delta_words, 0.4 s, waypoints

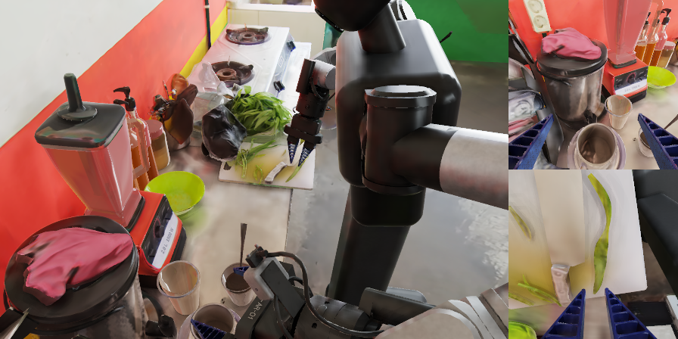R 126 774 954, -21 95 -24, 88 7 -47, 25. L -58 520 322, -81 28 52, 54 1 84, 103. Camera 823, -1 64 76, 100 1 0

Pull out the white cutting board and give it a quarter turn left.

R right 12 up 1 near 1 tipaway 2 ccw 3 tipleft 15 open 8
